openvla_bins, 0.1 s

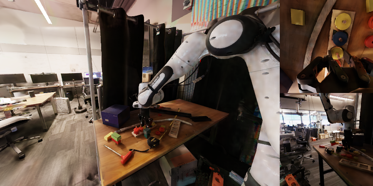R 40 260 723, 3 97 24, 66 16 -74, 36. Camera 457, -3 -97 -24

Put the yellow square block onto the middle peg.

128 128 128 128 128 128 0
